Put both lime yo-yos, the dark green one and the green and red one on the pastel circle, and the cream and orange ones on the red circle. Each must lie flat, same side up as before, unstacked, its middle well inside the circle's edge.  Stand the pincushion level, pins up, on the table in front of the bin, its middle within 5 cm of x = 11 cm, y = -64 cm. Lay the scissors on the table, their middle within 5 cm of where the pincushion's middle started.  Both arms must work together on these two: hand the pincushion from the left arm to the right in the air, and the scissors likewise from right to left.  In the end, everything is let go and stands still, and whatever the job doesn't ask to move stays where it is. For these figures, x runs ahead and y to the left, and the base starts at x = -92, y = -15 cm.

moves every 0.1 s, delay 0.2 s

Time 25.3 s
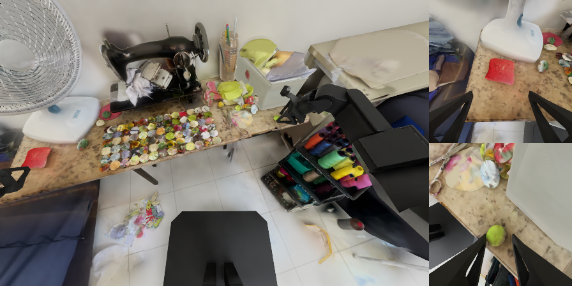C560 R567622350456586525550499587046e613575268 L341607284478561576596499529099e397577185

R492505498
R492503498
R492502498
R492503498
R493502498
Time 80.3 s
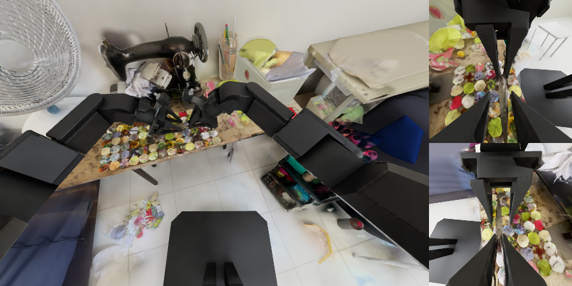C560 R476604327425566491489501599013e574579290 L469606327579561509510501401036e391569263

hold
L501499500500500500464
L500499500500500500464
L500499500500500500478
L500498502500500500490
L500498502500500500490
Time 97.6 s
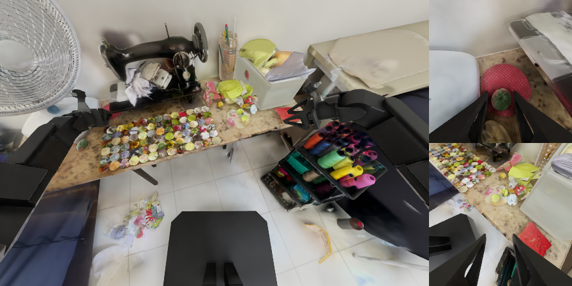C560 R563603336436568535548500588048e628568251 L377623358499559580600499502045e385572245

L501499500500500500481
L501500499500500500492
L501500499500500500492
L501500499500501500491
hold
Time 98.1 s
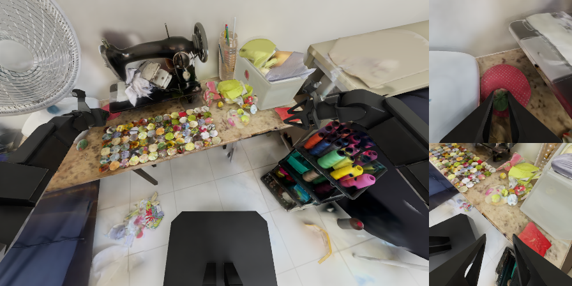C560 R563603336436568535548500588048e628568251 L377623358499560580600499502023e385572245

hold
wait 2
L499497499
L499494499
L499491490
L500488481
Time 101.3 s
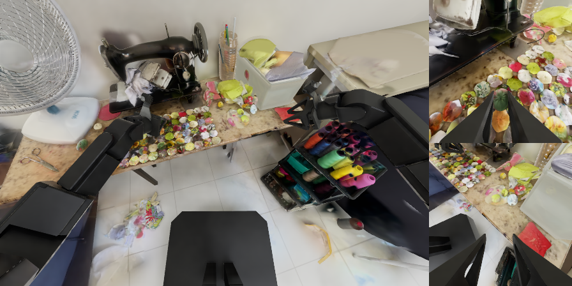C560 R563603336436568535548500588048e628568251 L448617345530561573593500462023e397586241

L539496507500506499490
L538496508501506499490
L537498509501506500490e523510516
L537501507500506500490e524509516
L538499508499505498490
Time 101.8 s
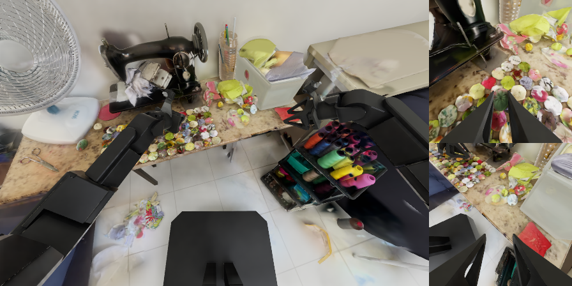C560 R563603336436568535548500588048e628568251 L467615348538560571588500453023e405590249

L536499508500505500490
L535499509501505500490
L537500507500506500490
L537500508499505501490
L537499508500505500490
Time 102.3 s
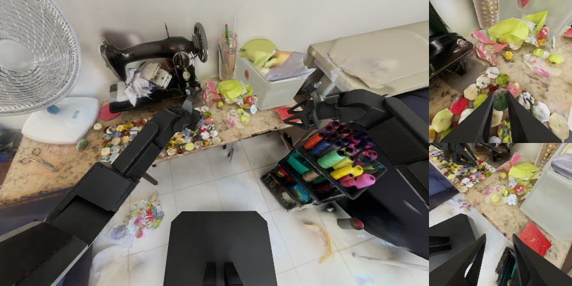C560 R563603336436568535548500588048e628568251 L486615350545559567583499444023e416593257

L538499508500506499490
L536501507499506500490
L535500509500505501490
L537500508500505501490
L535501507500505500490
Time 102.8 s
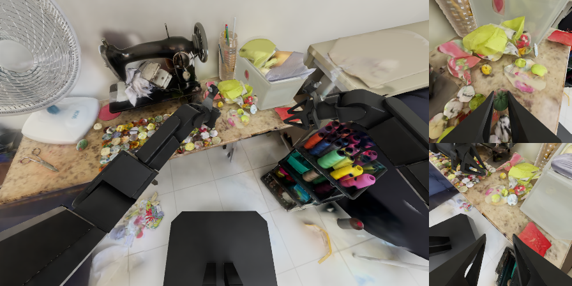C560 R563603336436568535548500588048e628568251 L504616353551560562577499437023e426594266

L530500507500504500490
L521501506500503501490
L514504508
L509507510
L506508511
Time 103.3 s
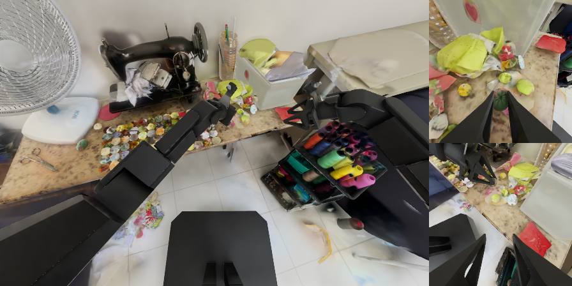C560 R563603336436568535548500588048e628568251 L519616355556559558572499431023e436593273

L504505508
L502505504
L501506503
L501507502
L501506502
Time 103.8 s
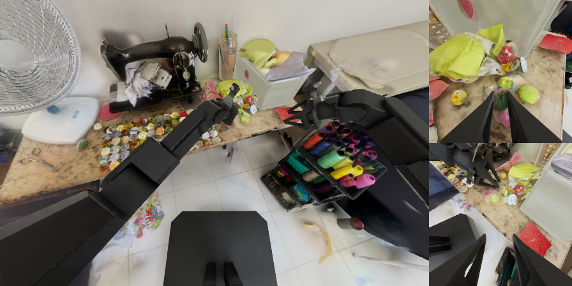C560 R563603336436568535548500588048e628568251 L521619358556559558572500431023e439592275

L501506501
L501507501
L501505501
L501503500
hold
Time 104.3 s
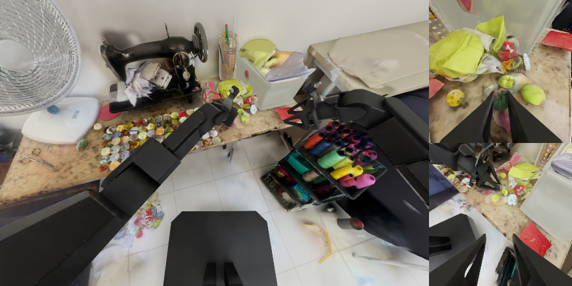C560 R563603336436568535548500588048e628568251 L521622358555559558573500431023e439592275

hold
hold
L501500500499500500523
L500500500499500500523
L500499501500500500517
hold
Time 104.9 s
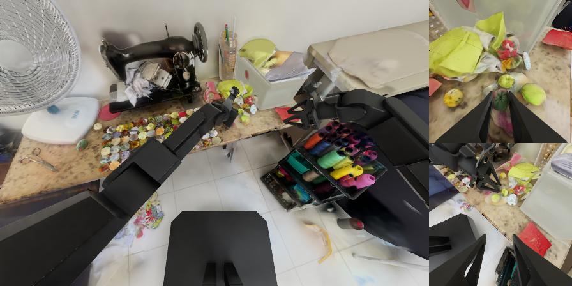C560 R563603336436568535548500588048e628568251 L521623358555560558572500431035e440592275

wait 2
L500498501
L500494501
L500491501
L500485500
L499481500
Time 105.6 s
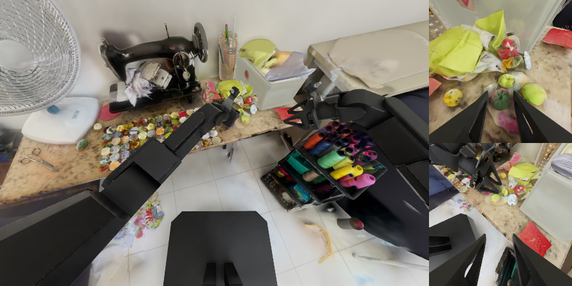C560 R563603336436568535548500588048e628568251 L521623358555561557572500431044e439592275

L492477493
L484478487
L474486497502493498500
L469499506501486498500
L473504509500485498500
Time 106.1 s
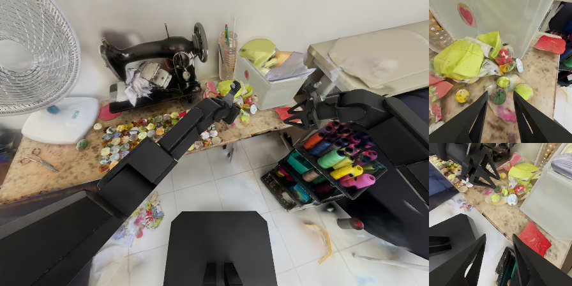C560 R563603336436568535548500588048e628568251 L519614356555560559572501431044e437592274

L477503508500487498500
L481501506501490498500
L490500502501494499500
L492501500500495499496
L493500501500495498500
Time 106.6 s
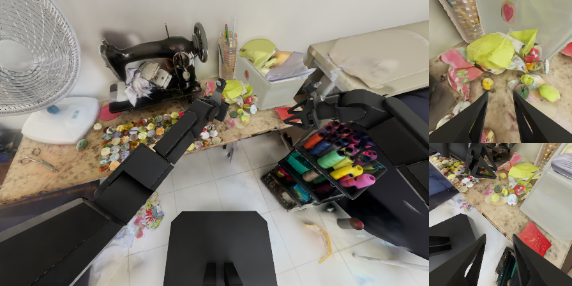C560 R563603336436568535548500588048e628568251 L508615361542558569585500448044e436594270

L491501501500495498500
L491502501500495499500
L492502501500495499500
L493502500500495499500
L492503500500495499500
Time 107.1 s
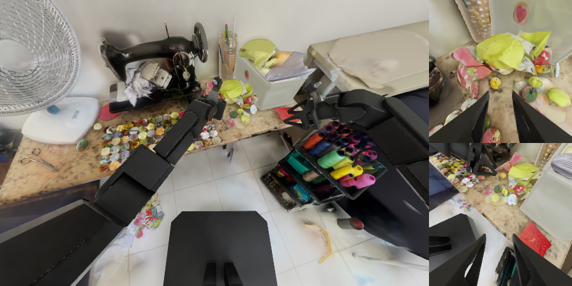C560 R563603336436568535548500588048e628568251 L504615363537557573589500454040e436595269

L494504498499497499500
L496504497
L497503497
L498502497
L497503497
L498502498
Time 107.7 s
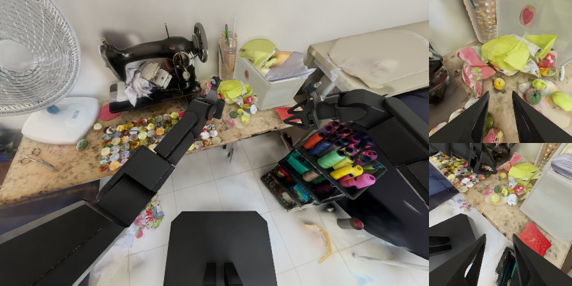C560 R563603336436568535548500588048e628568251 L503615364534557575591500458040e437595269

hold
hold
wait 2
L505500511
L509502519501500500500
L507503520
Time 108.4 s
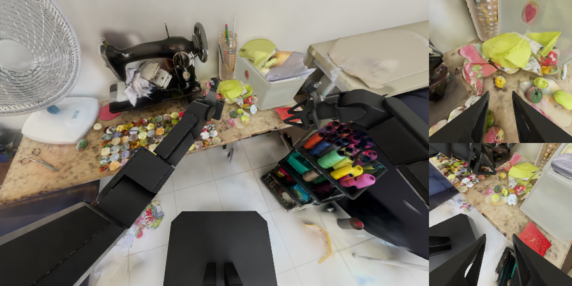C560 R563603336436568535548500588048e628568251 L502616364534557575591499459040e437596268

L504503519
L502507516
L503509514
L502504510
L501503507
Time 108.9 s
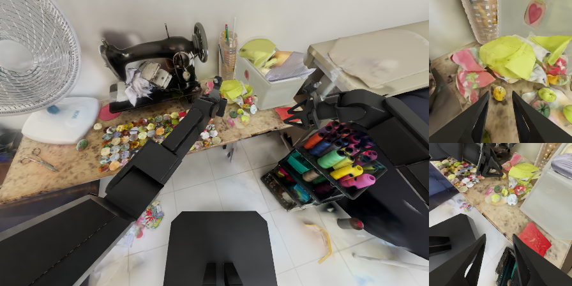C560 R563603336436568535548500588048e628568251 L505619370534556575591499459040e441594273

L501504505
L500506505
L500505504
L500505504
L501505504
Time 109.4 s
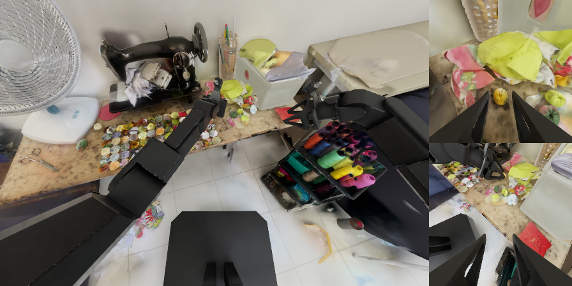C560 R563603336436568535548500588048e628568251 L505622372534557575592499460040e443593274

L500503503
L500500503
L501498503
L501498503
L501498503
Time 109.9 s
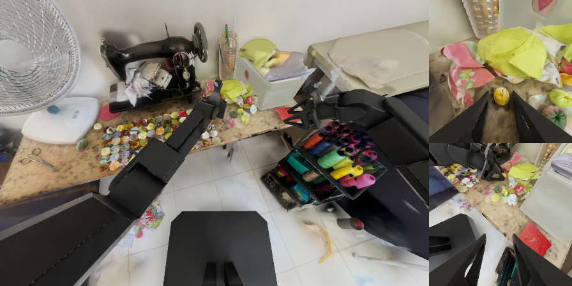C560 R563603336436568535548500588048e628568251 L505624372533557575592499460040e443593274

L501498503
L501498503
L501498502
hold
hold
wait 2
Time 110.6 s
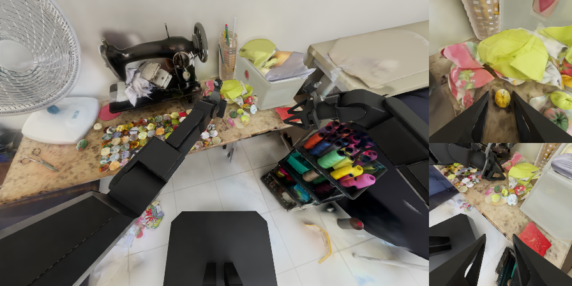C560 R563603336436568535548500588048e628568251 L505623373533557575592500460040e443593275

hold
L500499500500500500469
L500499500501500500469
L500499500501500500482
L500500500500500500494
L500500500500500500494
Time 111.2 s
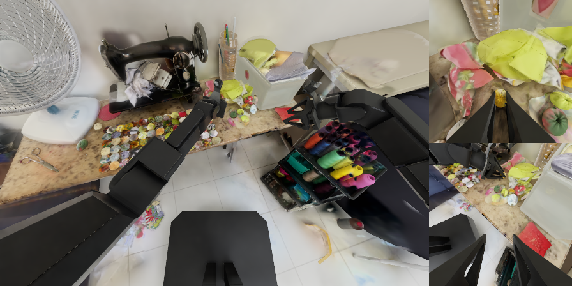C560 R563603336436568535548500588048e628568251 L505623373533556576592500460016e443593275

L500500500500500500494
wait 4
L500496500
L500493499
L499487498
L498481496
L495474492
L490472488
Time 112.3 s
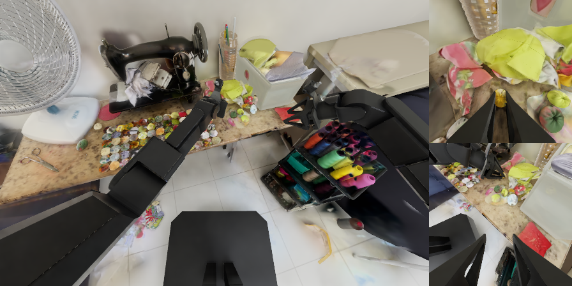C560 R563603336436568535548500588048e628568251 L506622372534558575591500459016e442593274

L475482487502498500490
L464495486501497500490
L455502487500496500490
L465501492500496499490
L468498492501496499490
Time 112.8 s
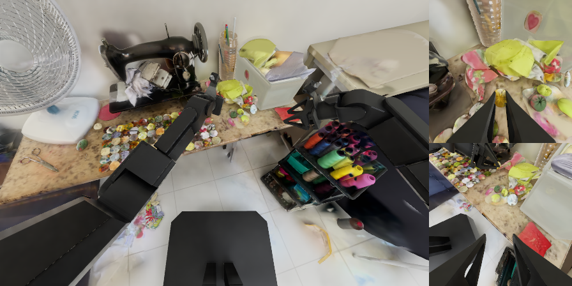C560 R563603336436568535548500588048e628568251 L499614367533556576592500460016e436594270

L466498490501497499490
L457500487501496500490
L463501491500496501490
L469499491500497500490
L466496490501497499490
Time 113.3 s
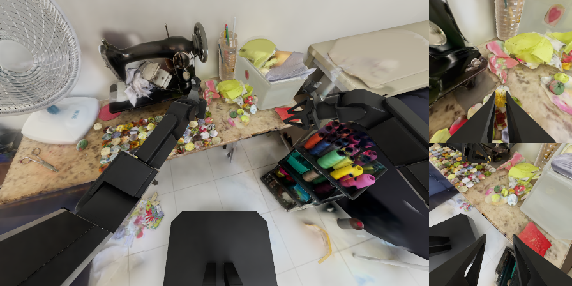C560 R563603336436568535548500588048e628568251 L484614364529556578594501465016e426595263

L456498487501496500490
L464501490500496500490
L469499491501497500490e486500481
L467497490501497499490
L457499487500495500490
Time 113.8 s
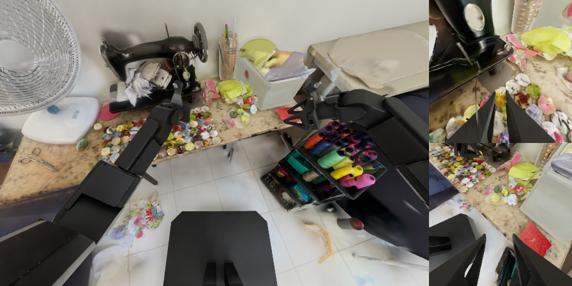C560 R563603336436568535548500588048e628568251 L470614360526556579595500469016e417594256

L464499491500496501490
L468497491501497500490
L466496489502497499490
L456499486501496501490
L465500490500496502490
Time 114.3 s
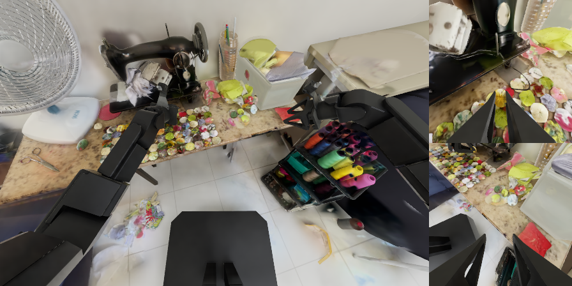C560 R563603336436568535548500588048e628568251 L457614356523555580596499473016e411594249

L469497491501497501490
L467496489501497500490
L456498486500496501490
L466498490500497501490
L468497491501497501490
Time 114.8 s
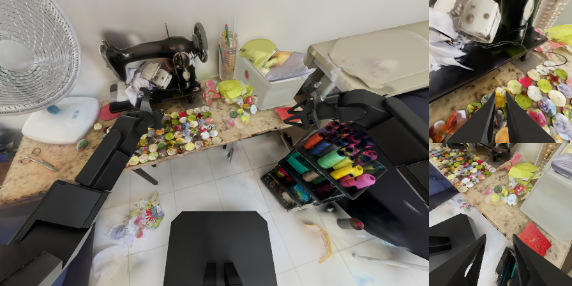C560 R563603336436568535548500588048e628568251 L442615352520555581597499477016e403591241

L467497489501497500490
L455499486500496501490
L466497490500497501490
L467498491500496502490
L465499489500497501490
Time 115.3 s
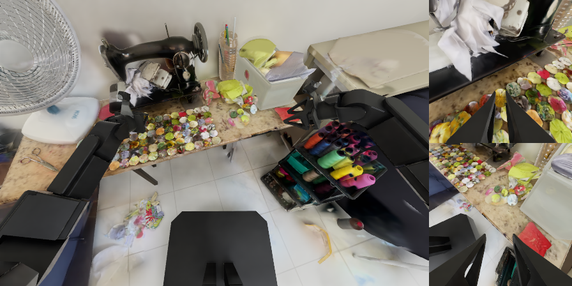C560 R563603336436568535548500588048e628568251 L427614348516554583598499482016e396586234

L455501486500496501490
L462501490499496502490e491492485
L465502490499496501490e493493486
L464500489500496500490
L456504485499495501490
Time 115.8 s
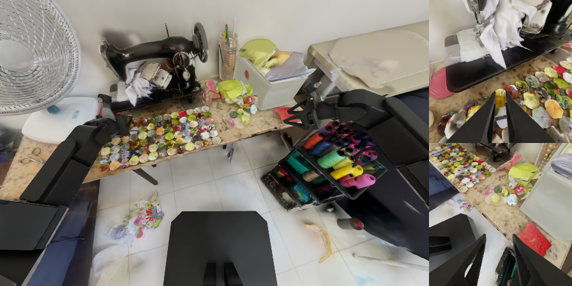C560 R563603336436568535548500588048e628568251 L413613344513553584599499485016e390582228

L463501489499496502490
L464500494499496501490
L463500497500496501490
L451501498500494502490
L463500497499495501490
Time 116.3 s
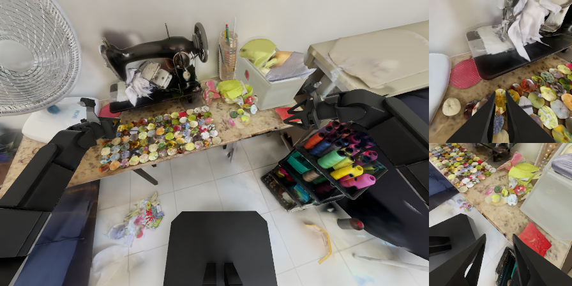C560 R563603336436568535548500588048e628568251 L400614341510552585599498489016e387579224

L473501511499495501490
L479499525500496501490
L477498536501495501490
L486501522500497500490
L488509519499497500490
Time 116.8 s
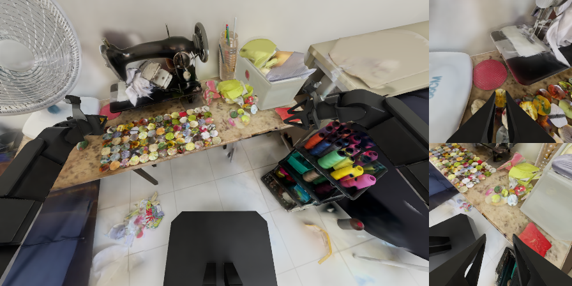C560 R563603336436568535548500588048e628568251 L386614347503552585600499496016e385576229

L485510521499497500490
L483507527500496500490
L483504522500497500490
L490506509
L495508507
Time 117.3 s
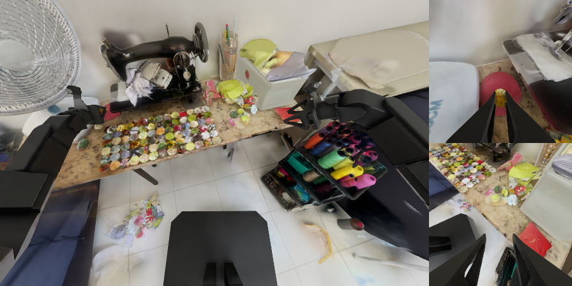C560 R563603336436568535548500588048e628568251 L380616359500552586600499501016e387576242

L499508509
L500506512
L499504510
L498505507
L499505506
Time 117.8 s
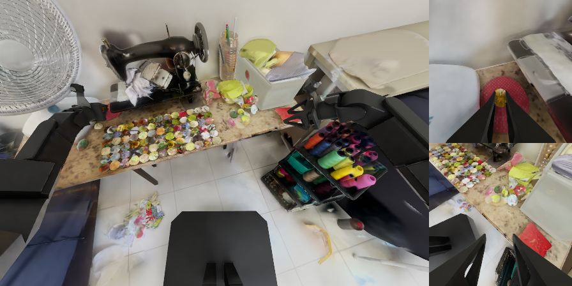C560 R563603336436568535548500588048e628568251 L378619364499552585600499502016e389575248

L500504503
L500505501
L499506500
L499506500
L500502501
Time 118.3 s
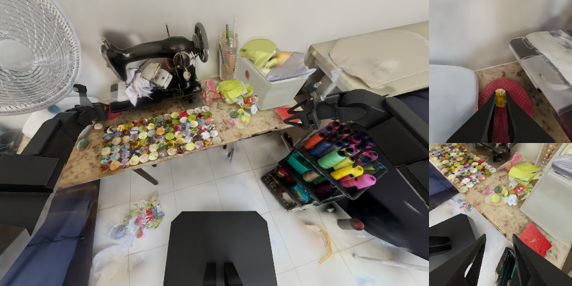C560 R563603336436568535548500588048e628568251 L378621366499552585600499502016e390575251

hold
L500498501
hold
hold
L500499501500500501523
L500499501500500501523
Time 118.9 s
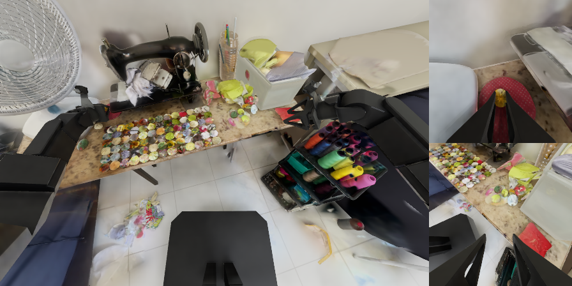C560 R563603336436568535548500588048e628568251 L377622366499553585600499502016e390575251

L501499501501500500518
hold
hold
hold
hold
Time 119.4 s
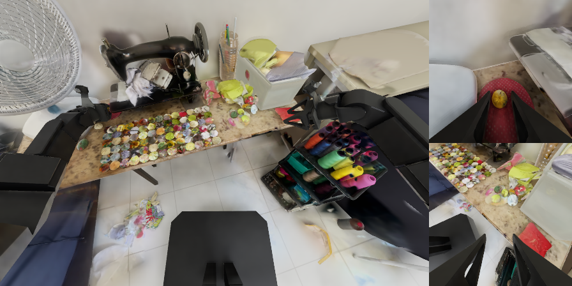C560 R563603336436568535548500588048e628568251 L378622366499552585600499502037e390575251

L500497499
L500494498
L499490492
L500486488
L497486477
L494483471
L499484468500492501500
L506487470500485500500
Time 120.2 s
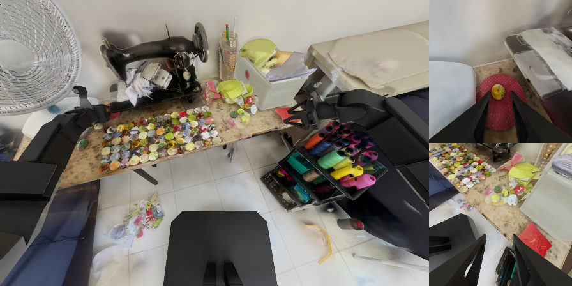C560 R563603336436568535548500588048e628568251 L379620361499553585600499502037e389577245

L519489472502485499500
L524492474501485498500
L521492472501485498500
L517489473502484498500
L516491474501483498505
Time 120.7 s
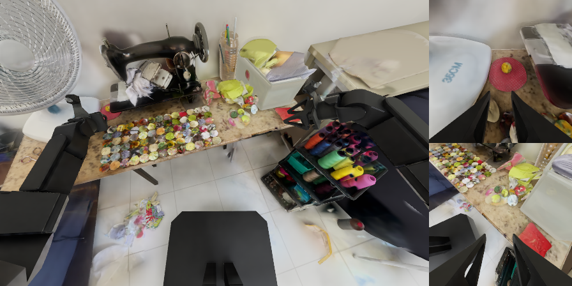C560 R563603336436568535548500588048e628568251 L380618346474556578595500531037e393584232

L516494477500484498505
L515495481500484498500
L512496483500483498500
L511499497499484497500
L506498510499484498500
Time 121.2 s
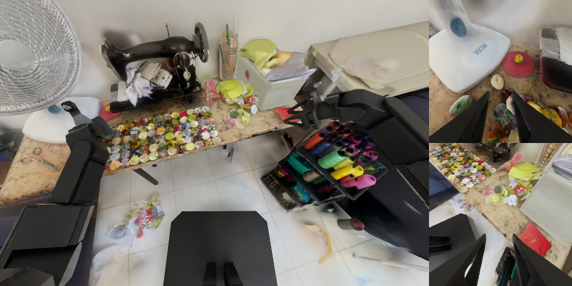C560 R563603336436568535548500588048e628568251 L384615333450558564578500562041e403593229

L501494515501491500500e515505525
L497502508500495499500e510503514
L491508498498493499500
L487505500498492499500
L488499504500493499500
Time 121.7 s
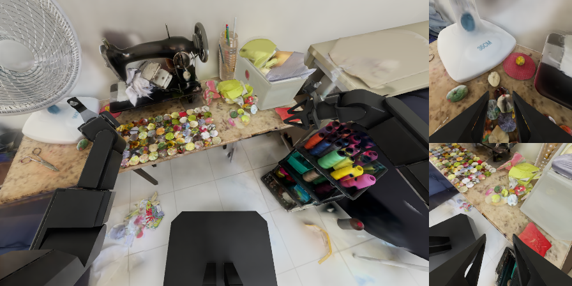C560 R563603336436568535548500588048e628568251 L386615335440559553566499575041e411597238

L489499504500494500500
L490502502499494500500
L492502501500495499500
L495501501500497499500
L496501499
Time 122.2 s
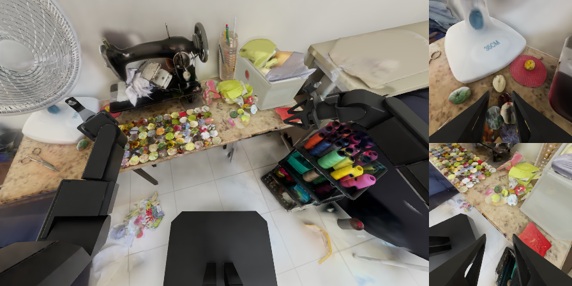C560 R563603336436568535548500588048e628568251 L382616336435560546558500581041e412597242

L496500500
L497498500
L497498500
L498498500
hold
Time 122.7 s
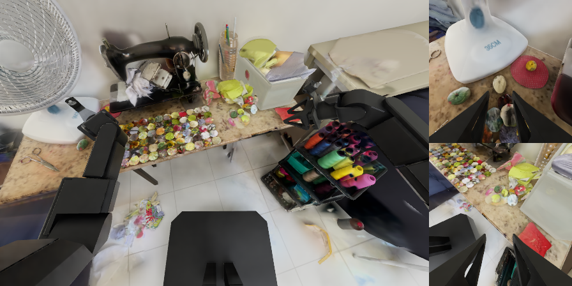C560 R563603336436568535548500588048e628568251 L382616337435561545557500582041e413596243

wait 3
L491502504500500499505
L483505508500500499505
L485504505
L487505504
L487506505
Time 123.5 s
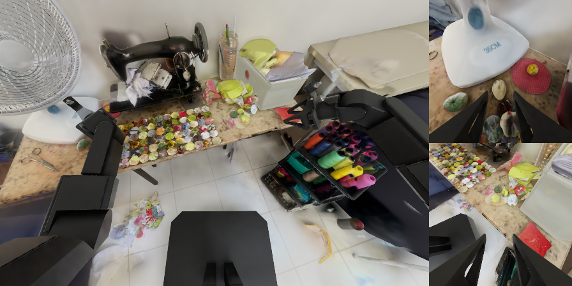C560 R563603336436568535548500588048e628568251 L379617339435561545556499583045e413596245

L486506504
L490503502
L494504500
L496505500
L496507499
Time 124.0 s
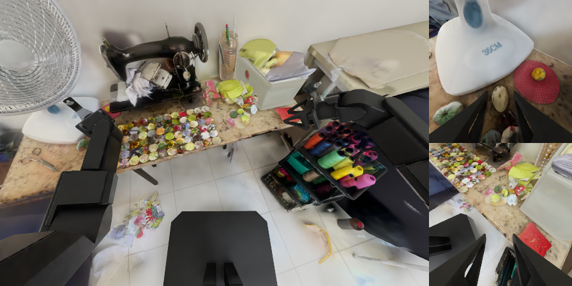C560 R563603336436568535548500588048e628568251 L375620341435561545556499583045e413596247

L497506499
L499507499
L500508500
L501507499
L502504499
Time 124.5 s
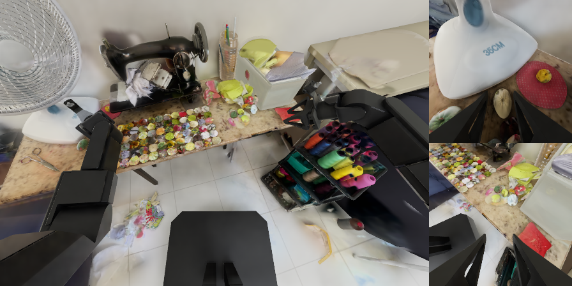C560 R563603336436568535548500588048e628568251 L373623341434560545556500583045e413596247

hold
L501502500
hold
L502502500
hold
hold
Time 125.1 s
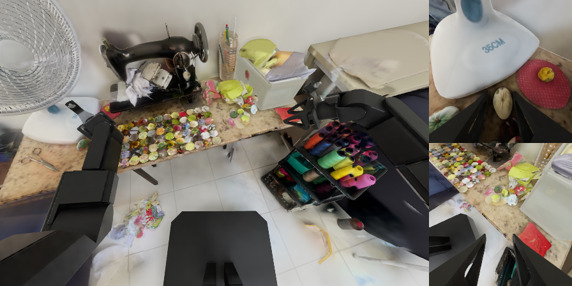C560 R563603336436568535548500588048e628568251 L373624341434561544556499583045e413596247

hold
hold
L500500500500500500465
L500500499500500500465
L500500499500500500478
L500499499500500500492
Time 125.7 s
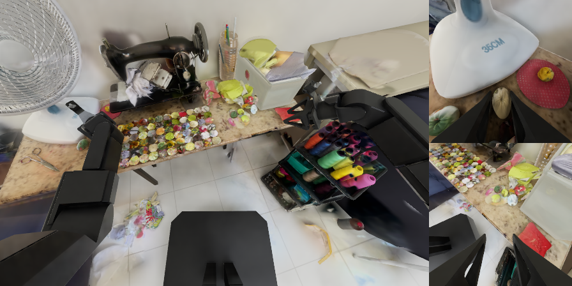C560 R563603336436568535548500588048e628568251 L374624341434561545556499583026e413596247

L500500500500500500492
L500499500500500500492
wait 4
L500496500
L500493500
L502488498
L504483497
